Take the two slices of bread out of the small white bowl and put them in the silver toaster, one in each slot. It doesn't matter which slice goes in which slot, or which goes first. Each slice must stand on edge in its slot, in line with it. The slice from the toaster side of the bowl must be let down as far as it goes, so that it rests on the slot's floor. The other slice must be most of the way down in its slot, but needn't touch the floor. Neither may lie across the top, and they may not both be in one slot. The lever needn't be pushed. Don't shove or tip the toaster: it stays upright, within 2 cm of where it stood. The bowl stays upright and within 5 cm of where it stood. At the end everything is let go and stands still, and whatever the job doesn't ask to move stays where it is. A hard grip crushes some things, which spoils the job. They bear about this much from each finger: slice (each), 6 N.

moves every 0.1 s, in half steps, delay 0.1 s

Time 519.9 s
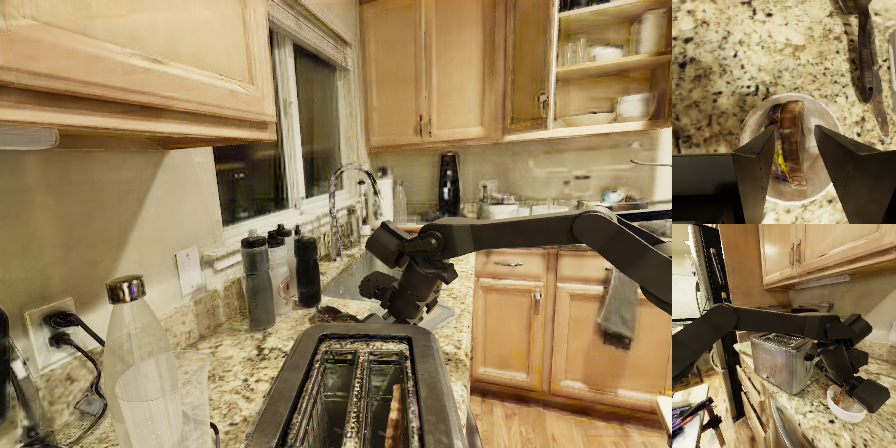C510 R518583394466588533566498575031

R506498506500500500495
R508498507500500500495
R508498507500500500495
R506494506500500500495
R504498505498500499495
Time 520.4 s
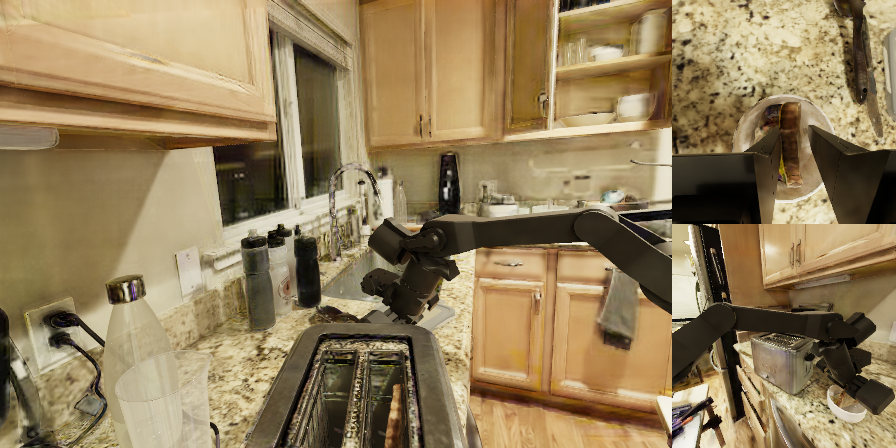C510 R519582395465588533566498575018

R504496505500500500496
R504498505500500500495
R504500502
hold
hold
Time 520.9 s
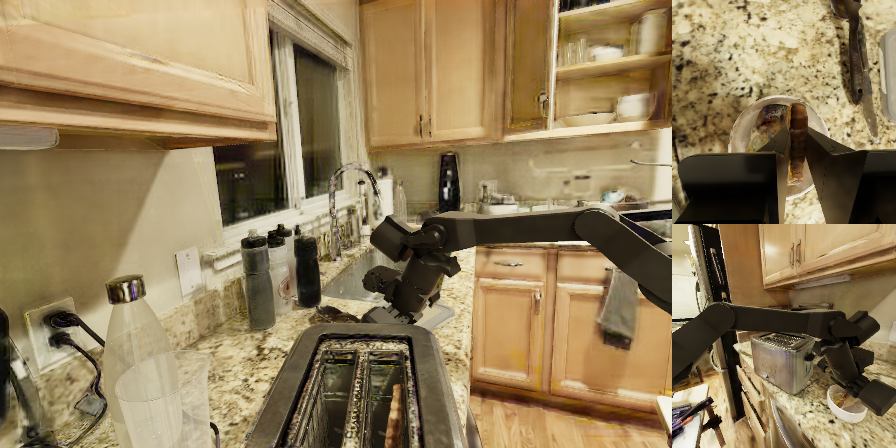C510 R520581396465588532566498575011

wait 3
R500502500500500500509
R500500500500500500509
R500500500500500500505
hold
hold
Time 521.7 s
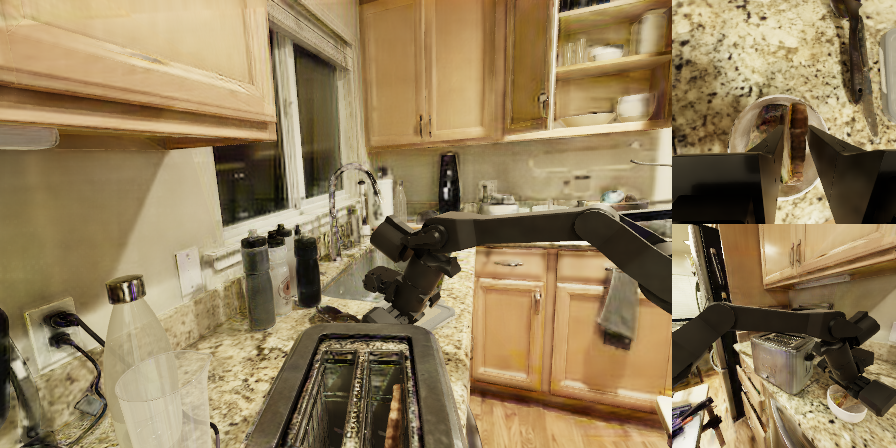C510 R520581396466588532566498575021

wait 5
R500500500500500500495
R500500500500500500495
R500500500500500500495
hold
hold
hold
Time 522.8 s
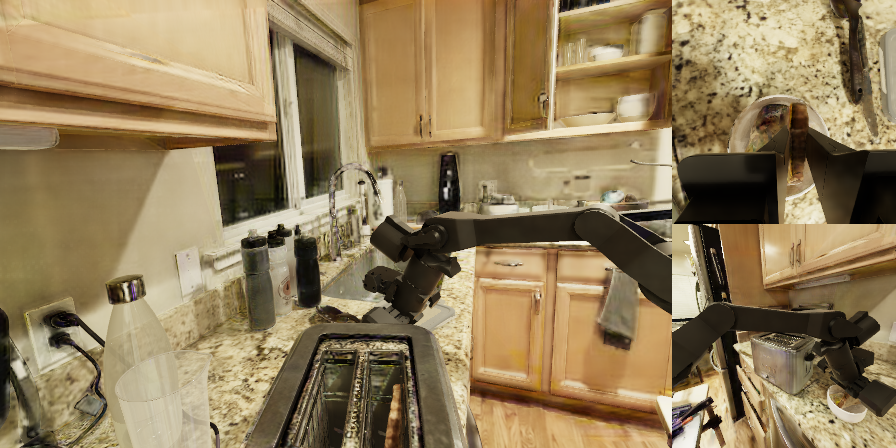C510 R520581396465588532566498575011

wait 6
R498486499
R497474501504500502500
R499456502506500506500
R499448502507500508500
R501448503508500507500
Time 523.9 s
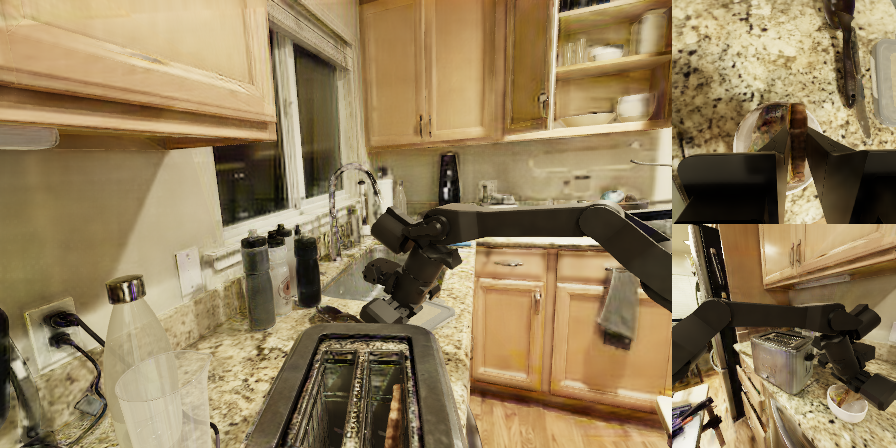C510 R520576396464587534566498575011

R500456500506500506500
R501478498
R502494501
hold
hold
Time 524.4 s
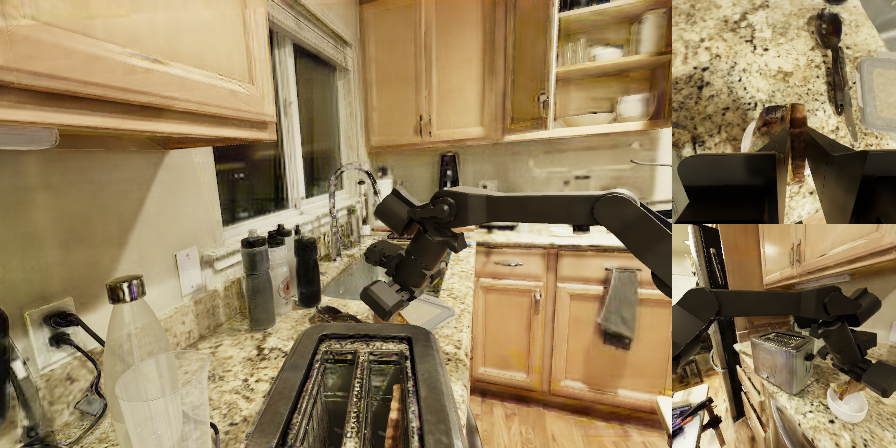C510 R520569396461584537566498575011

hold
R492480493506488501500
R487462486512478499500
R477434471523460499500
R469414460531448501500
R466408450537440499500
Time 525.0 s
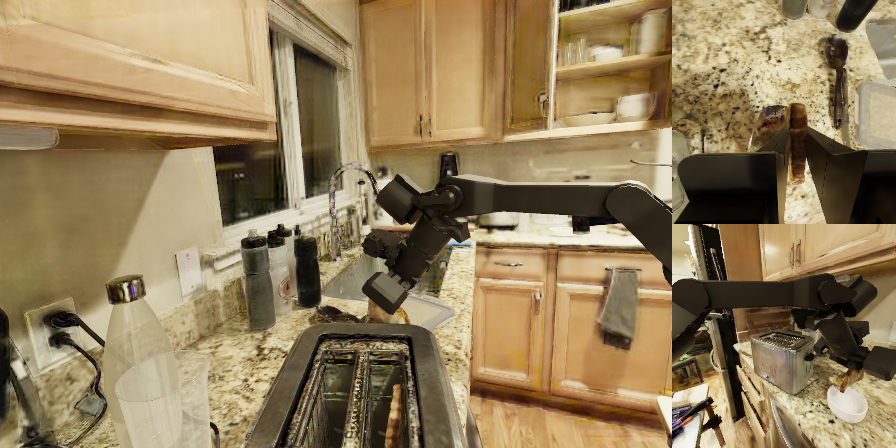C510 R516560393453580537550489586011

R467408443540438497500
R468418433541438495500
R469426424541436495500
R471436416541436492500
R471446411541436492500
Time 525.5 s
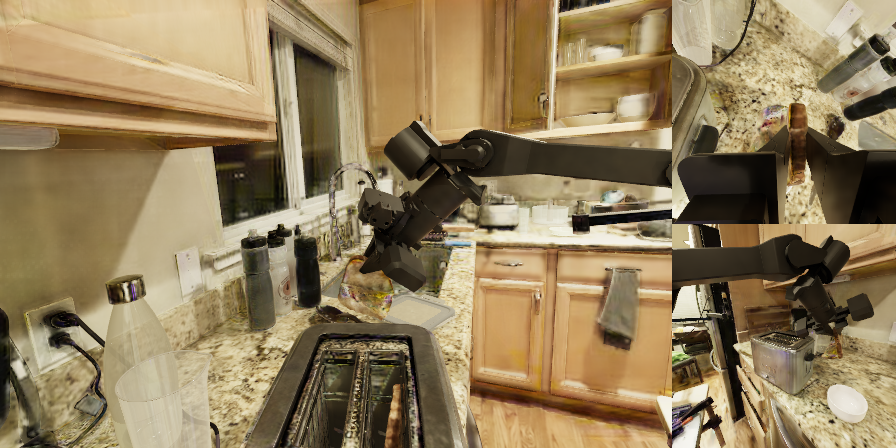C510 R507539375435570530497459591011

R472454405541436491500
R475462400541436492500
R479472393541436492500
R480480389539434491500
R484490387536434492500
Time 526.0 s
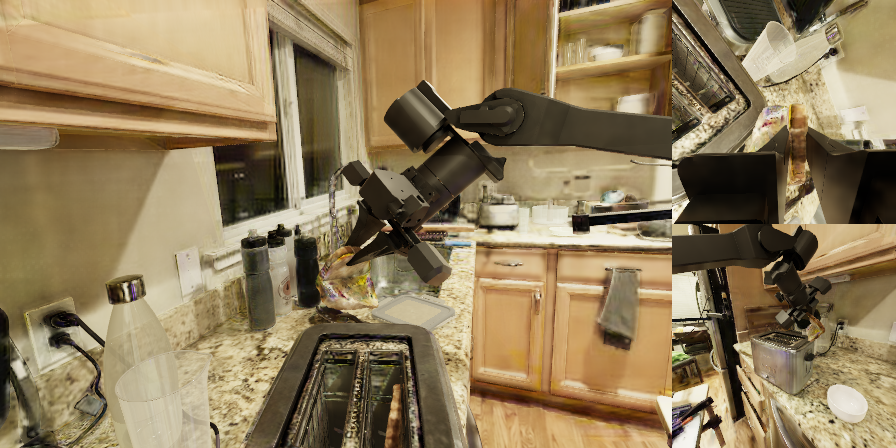C510 R501529349427567512450435557011

R487494381535434494500
R490506388531438494500
R494508394528442495500
R499508413522454496500
R502506426519460499500
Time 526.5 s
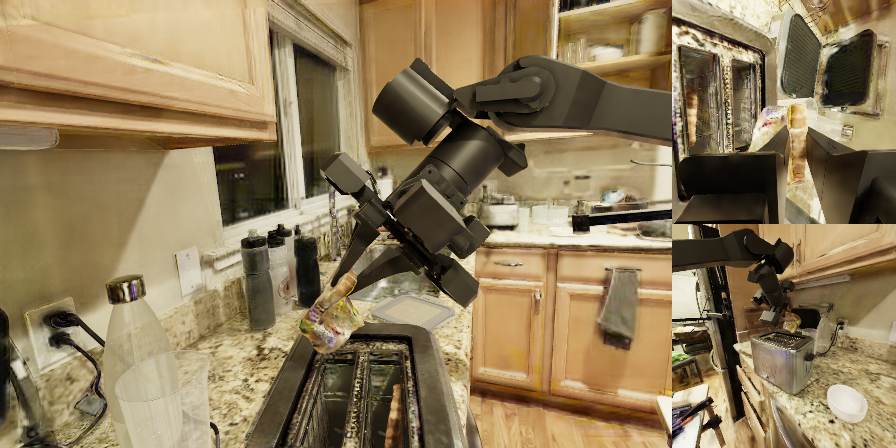C510 R500529321430570489429429504011

R503508449513472498500
R503506465508480498500
R502502483504490500500
R499502493
hold
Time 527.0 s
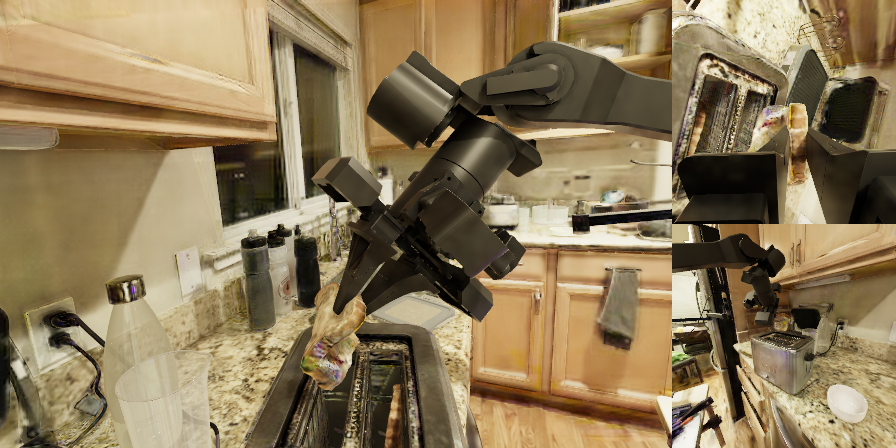C510 R501531311433572481430431485011

hold
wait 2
R498520504497502494500
R496544507494502485500
R496558507493504480500
R496560507493504480500
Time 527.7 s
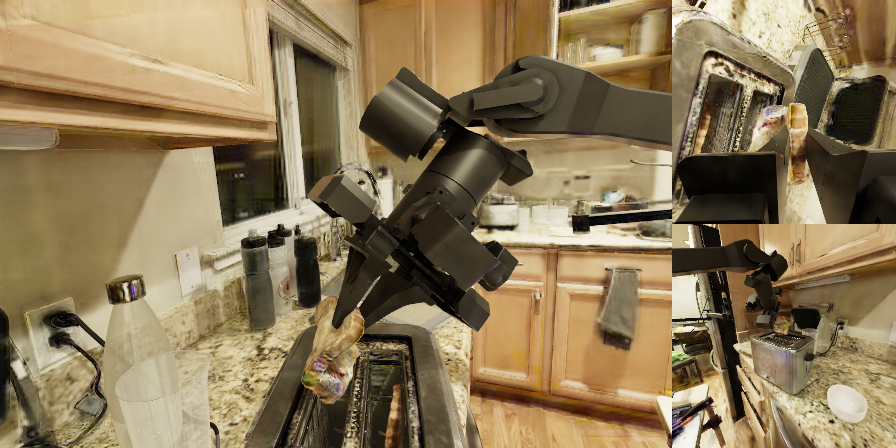C510 R500536312437575480426434487011

R496552503498504483500
R495550502505504482500
R497542501513504484500
R498532499517504489500
R493518501517504493500
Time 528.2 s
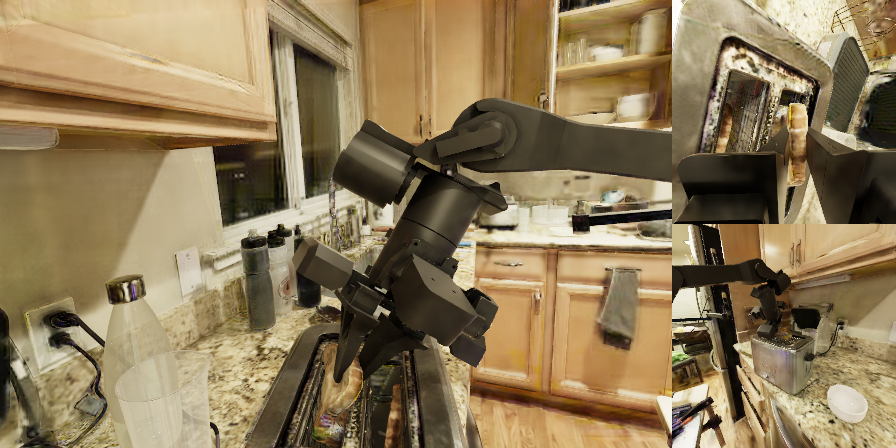C510 R499548312448584485416447488011

R487510502515504497500
R483500502514504503500
R482498504513506505500
R489500503507504504500
hold
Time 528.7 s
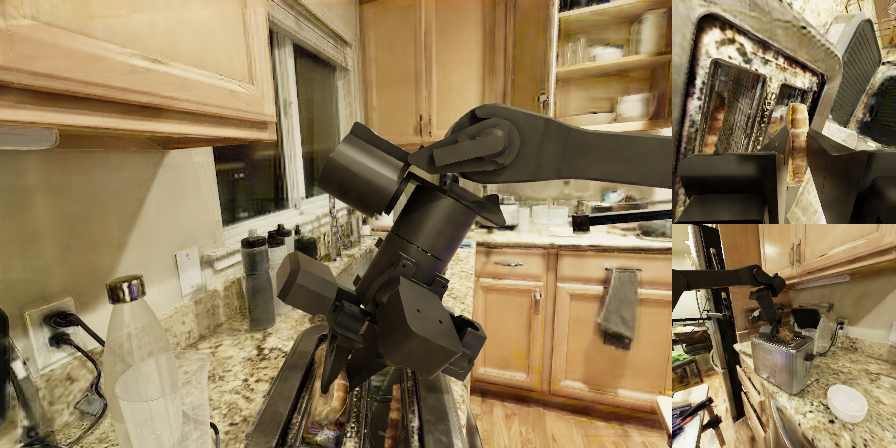C510 R496550312448585498416449483011

hold
hold
hold
hold
R497498501500504500515
R495496502502506501515
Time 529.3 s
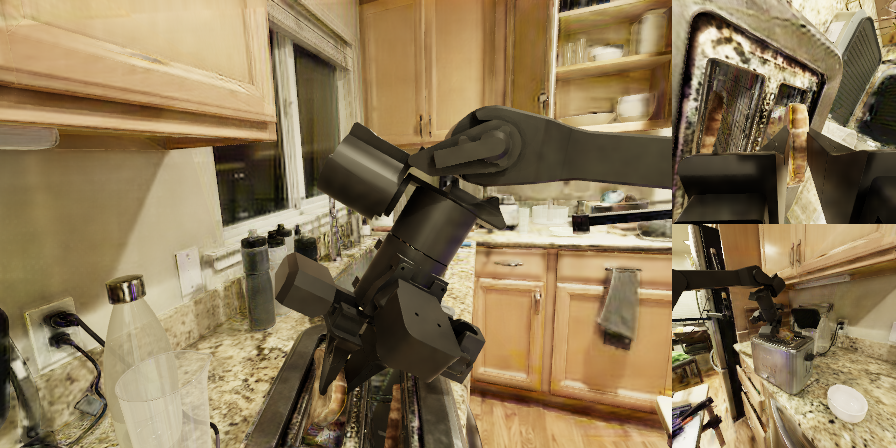C510 R496550312448585498416448483014

R497498501502504501507
hold
R500482500500500504500
R502460501501500512500
R515434497502498517500
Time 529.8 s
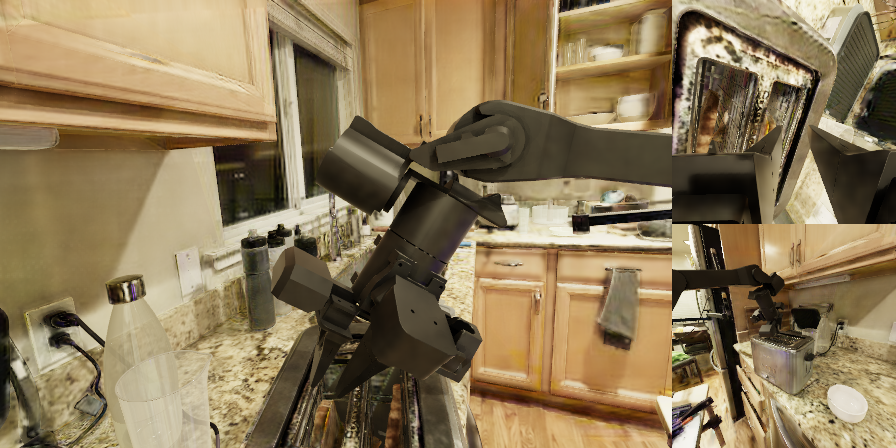C510 R495548312446584500417446485023

R528418495501498519500
R541424491500500513500
R550438488501500507500
R544454490
R536468492
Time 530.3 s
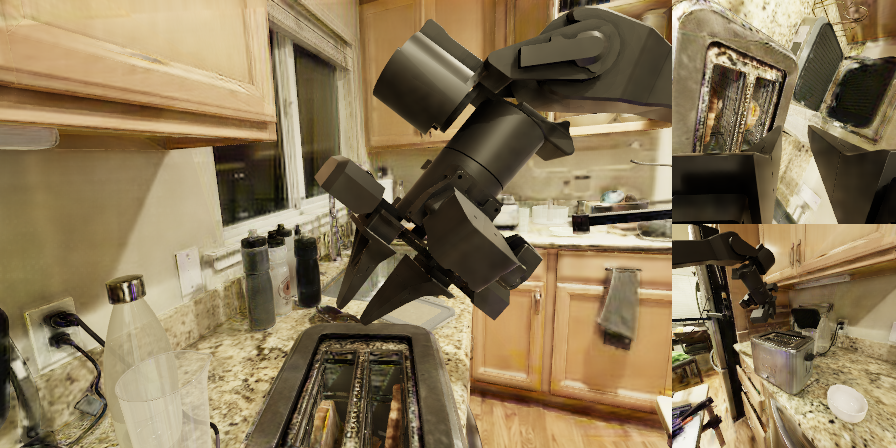C510 R503530311436577501424437484023

R520482497
R507494499
hold
hold
hold
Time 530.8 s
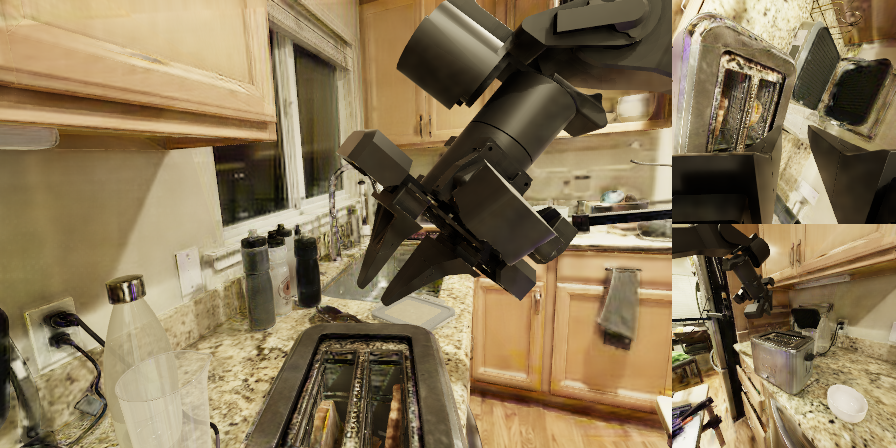C510 R507526310436577501424437484023

hold
hold
hold
hold
hold
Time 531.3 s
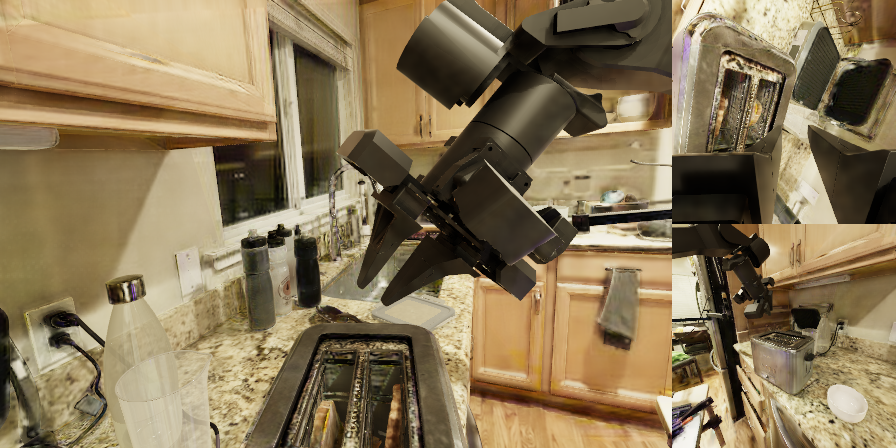C510 R507526310436577501424437484023

hold
hold
hold
hold
hold
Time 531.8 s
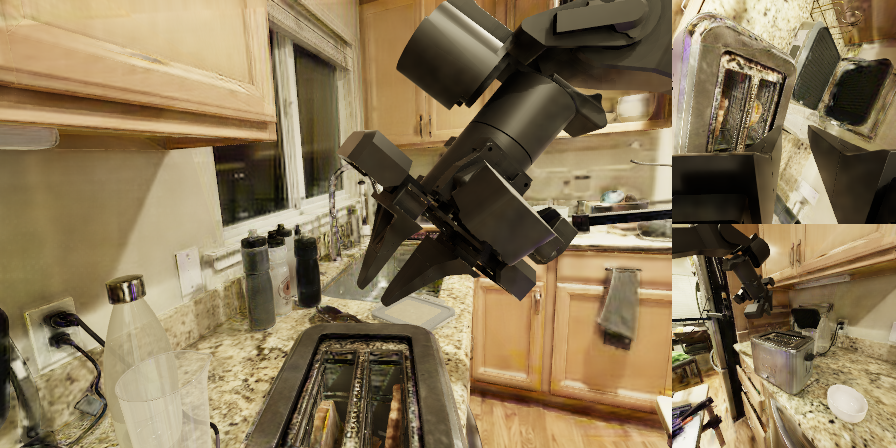C510 R507526310436577501424437484023

done
